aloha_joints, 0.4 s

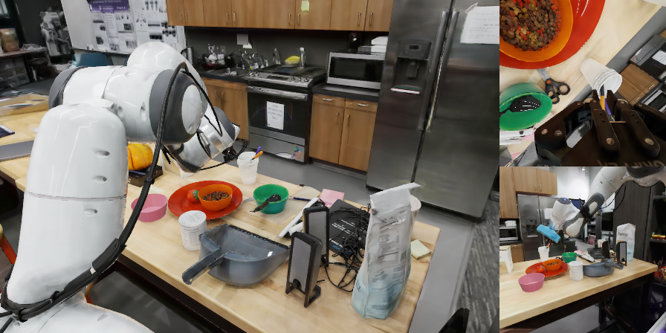R joints 7 25 7 -103 -46 166 108, 762 205 160, 66 2 -75, 61 58 54, 20. Camera -122 -336 623, 79 43 -44, 46 -89 -3
[0.130, 0.433, 0.118, -1.797, -0.803, 2.894, 1.891, 0.22]

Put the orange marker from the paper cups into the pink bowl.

[0.701, 0.622, -0.703, -1.823, -1.028, 3.562, 2.184, 0.22]
